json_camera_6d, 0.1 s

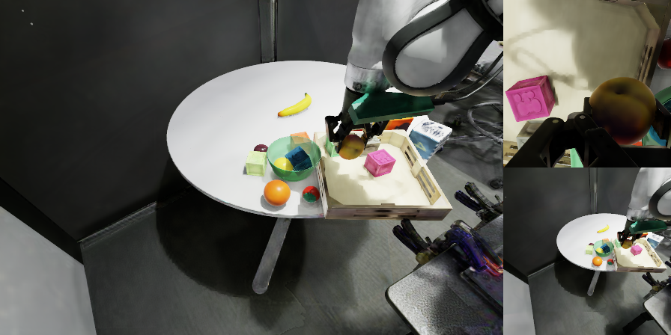R 243 -49 598, 10 69 71, -99 12 2, 57. Camera 556, -8 -70 -71
{"arm": {"position": [0.243, -0.049, 0.598], "rotation": [0.078, 0.710, -0.700, -0.992, 0.125, 0.016], "gripper": 0.057}}

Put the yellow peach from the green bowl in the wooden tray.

{"arm": {"position": [0.271, -0.032, 0.601], "rotation": [0.044, 0.709, -0.704, -0.996, 0.088, 0.027], "gripper": 0.017}}
